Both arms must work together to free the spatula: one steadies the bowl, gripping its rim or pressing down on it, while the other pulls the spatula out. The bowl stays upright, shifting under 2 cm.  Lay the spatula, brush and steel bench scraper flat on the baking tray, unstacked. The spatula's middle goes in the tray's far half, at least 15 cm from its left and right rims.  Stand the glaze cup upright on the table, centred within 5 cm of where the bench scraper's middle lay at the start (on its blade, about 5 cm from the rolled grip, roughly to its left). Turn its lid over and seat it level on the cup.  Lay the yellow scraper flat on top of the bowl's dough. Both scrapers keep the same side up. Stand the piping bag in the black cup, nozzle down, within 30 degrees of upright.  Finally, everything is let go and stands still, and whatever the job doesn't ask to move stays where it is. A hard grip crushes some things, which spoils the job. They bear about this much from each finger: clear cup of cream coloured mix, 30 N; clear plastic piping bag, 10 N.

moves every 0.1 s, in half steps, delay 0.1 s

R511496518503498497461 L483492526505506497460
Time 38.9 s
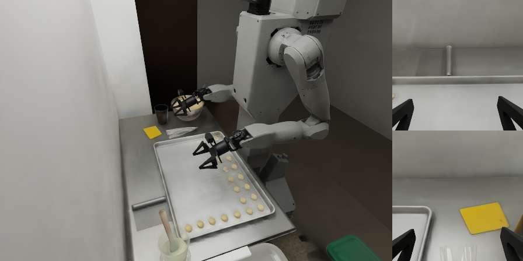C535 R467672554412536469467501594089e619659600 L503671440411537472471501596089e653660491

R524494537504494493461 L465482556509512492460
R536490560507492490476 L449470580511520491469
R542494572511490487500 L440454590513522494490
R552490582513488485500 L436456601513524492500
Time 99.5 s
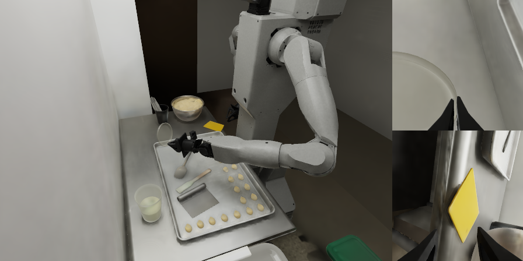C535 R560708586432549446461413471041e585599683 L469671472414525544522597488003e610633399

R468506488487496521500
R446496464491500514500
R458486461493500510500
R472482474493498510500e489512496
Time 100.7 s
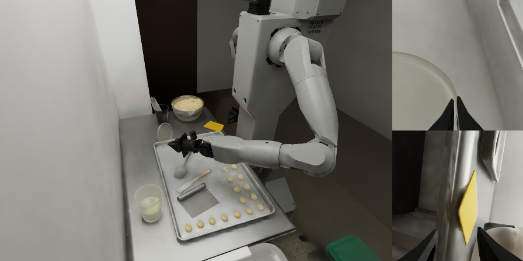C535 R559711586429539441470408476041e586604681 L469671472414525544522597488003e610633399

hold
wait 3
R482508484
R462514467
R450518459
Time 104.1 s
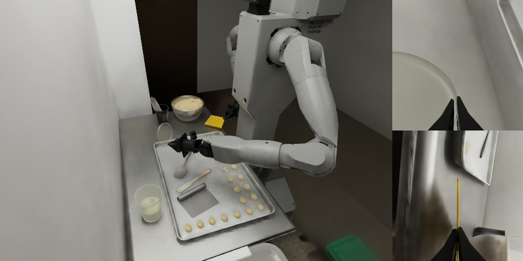C535 R550700578430539441469408476003e579600682 L469671472414525544522597488003e610633399

R497476495
R497488495
R497488495
R497488495
R497488495
R499492497
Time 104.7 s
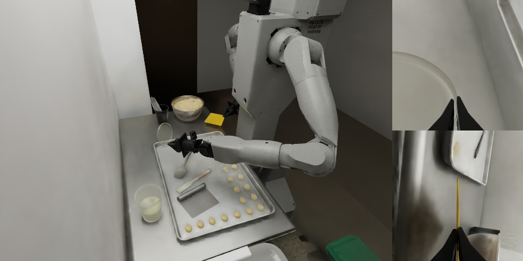C535 R549697578430539440470408476003e577597683 L469671472414525544522597488003e610633399

R499496497
R499496497
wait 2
R491472501500496500498
R480446502499494502498
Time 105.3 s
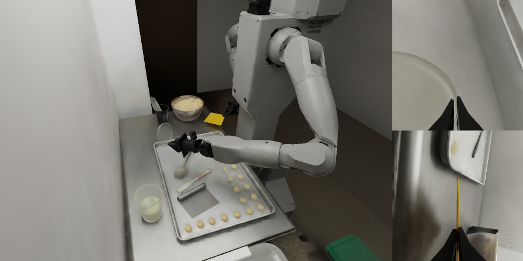C535 R549695578429538440470407476003e574595684 L469671472414525544522597488003e610633399

R469418505501488503498
R464410507501486503498
R456392513501480503498e363376502
R444374518499476502498e339344486
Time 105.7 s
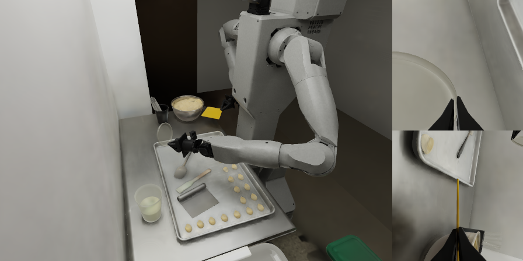C535 R544682578432536436474407475003e564585686 L469671472414525544522597488003e610633399

R419360531501470504498e319300468
R399342541501464504498e313254442
R374346565499454504498e321224422
R355350586501446503498e339202407
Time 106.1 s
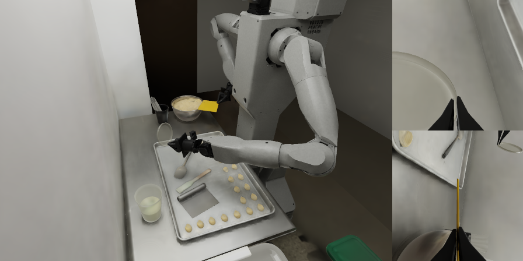C535 R537670581438535430477406473003e548570684 L469671472414525544522597488003e610633399

R331380616501438503498e377224412
R310404641501432503498e420256428
R302444661501432503498e459314451
R295484680505434504498e497384478
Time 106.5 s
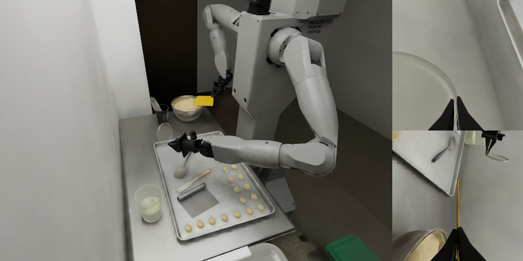C535 R527663587452532418481405473003e536553680 L469671472414525544522597488003e610633399

R313510671505442504498e523448501
R336532658506452502498e543506518
R370556618506466500498e546554527
R400576577504476499498e543590529
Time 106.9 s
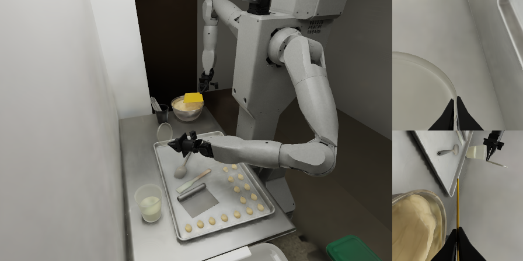C535 R508665604473532409490405469003e537546679 L469671472414525544522597488003e610633399

R433574539502488501498e536596524
R465564510e526582517
R490530493
R502506492
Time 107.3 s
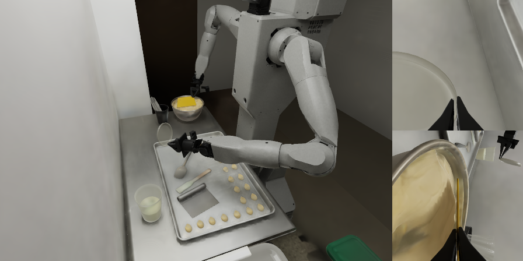C535 R498678611479533408493406468003e542559683 L469671472414525544522597488003e610633399

hold
hold
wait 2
R500500500502498501515
R500500500502498501515
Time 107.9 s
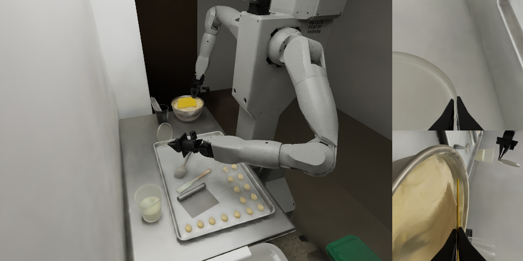C535 R498678611480533408493406467005e542560683 L469671472414525544522597488003e610633399

R500500500500500500512
hold
hold
hold
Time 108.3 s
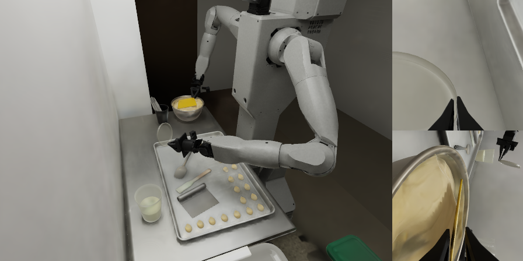C535 R498678611480534408493406467016e542560683 L469671472414525544522597488003e610633399

hold
R501508503
R500516506
R503512522
R509506537
R513490544
R509490538
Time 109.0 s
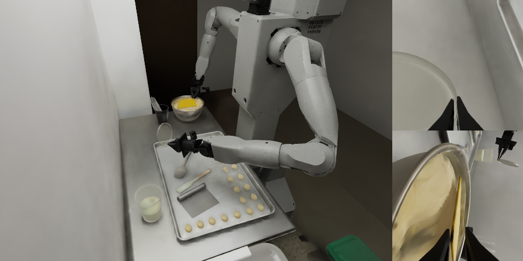C535 R499679615480533408493405468016e543561683 L469671472414525544522597488003e610633399

R499482523e527488509
R489474522e534488511
R491442529e555464513
R497412535e573440515
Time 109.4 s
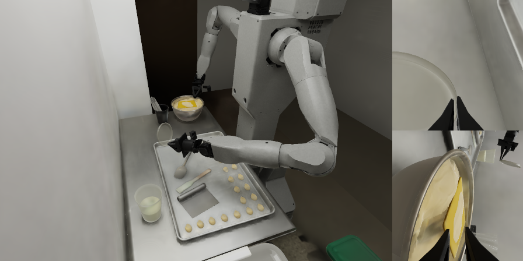C535 R500678618480534408492406467016e546559684 L469671472414525544522597488003e610633399

R500408521498508499500e574432513
R496404505496514499500e572430512
R498416461492530491500e564444510
R499434424490542486500e554462509
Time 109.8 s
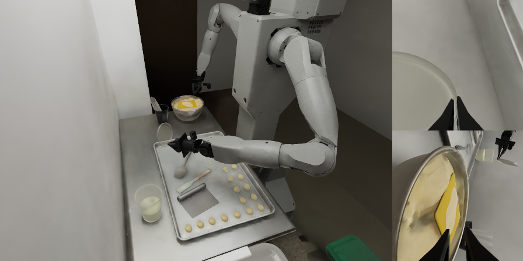C535 R500674620479535409491406466016e549556685 L469671472414525544522597488003e610633399

R495448370485560476500e537486508
R490460327479570466500e517516505
R491468300475568460500
R494478301474558456500
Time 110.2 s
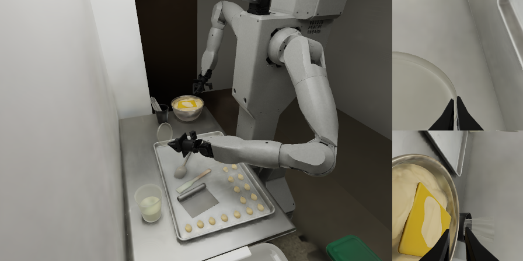C535 R499669604455535418469408478016e553554686 L469671472414525544522597488003e610633399

R491480317475548454500
R488478334474538456500
R478472344474530458500
R477472354474526458500
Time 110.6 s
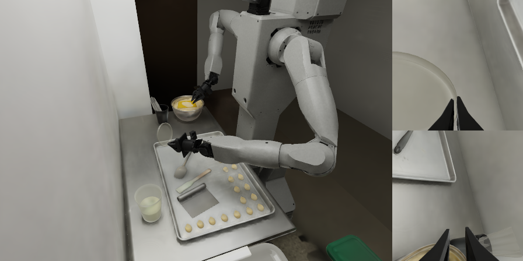C535 R495665567440541431435425512016e547571684 L469671472414525544522597488003e610633399

R486478407483514476500
R484476405480512471500
R476476398477516459500
R481476410480510471500
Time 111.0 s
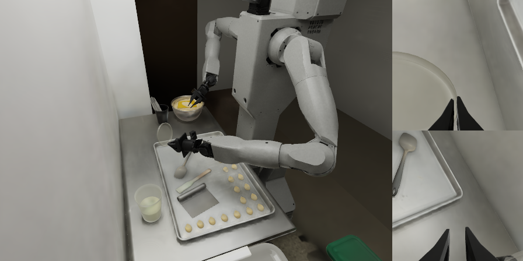C535 R491664552442547434422444528016e540584680 L469671472414525544522597488003e610633399

R477460394474506469500
R473468395471510453500
R478474417478506470500e472566462
R470460411473504473500e472568455
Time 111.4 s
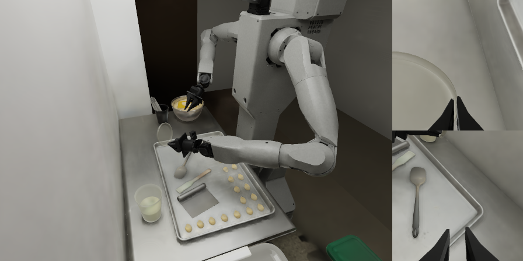C535 R486657532450549429414472542016e531597672 L469671472414525544522597488003e610633399

R476476404468504450500
R472474397466502447500
R467460399465500457500
R463462419472500468500
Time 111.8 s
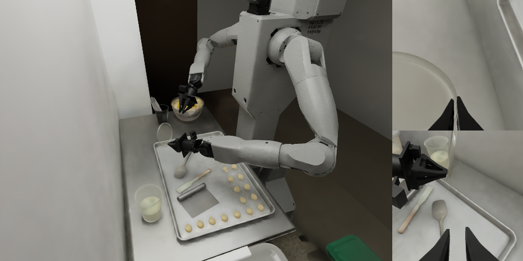C535 R481651513463546419412510546016e524610662 L469671472414525544522597488003e610633399

R467478433479502474500
R477498440488500486500e487552450
R484514446494500494500e491552451
R496518467
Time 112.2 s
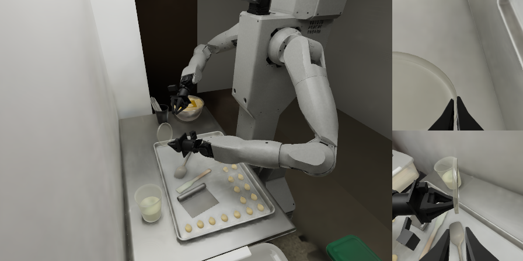C535 R473646499468539413415528544016e518619652 L469671472414525544522597488003e610633399

R504514489
R501508503
R501504503
R503504503
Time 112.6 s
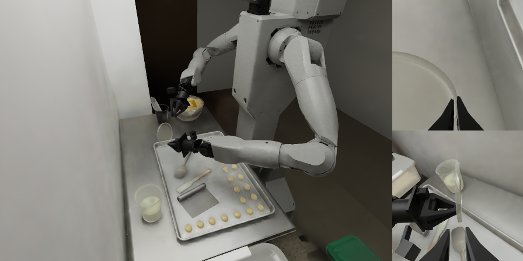C535 R473647497469539413415530544016e518622649 L469671472414525544522597488003e610633399

R504506501
R502504501
hold
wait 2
R496508486501500503522
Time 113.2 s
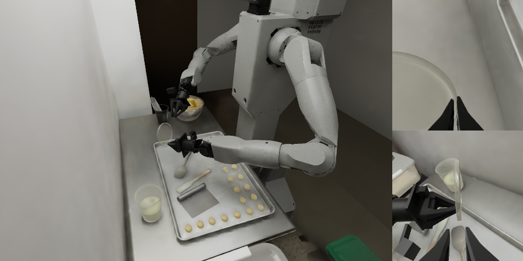C535 R474648497469539413415530544016e518622648 L469671472414525544522597488003e610633399

R490514472503500505522
R485524447503500503512
R480526431501498503500
R478518436
